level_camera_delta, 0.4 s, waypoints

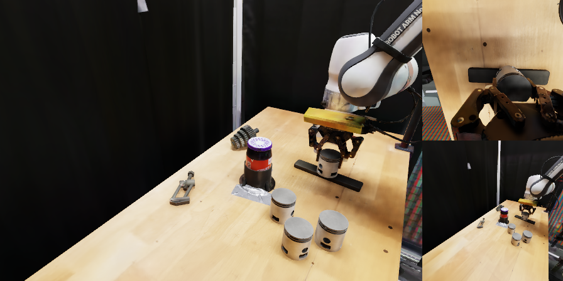R 337 420 618, 2 100 -3, -76 3 65, 58. Camera 475, -1 48 88, 100 3 0

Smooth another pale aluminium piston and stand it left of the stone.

R471508527503501502459
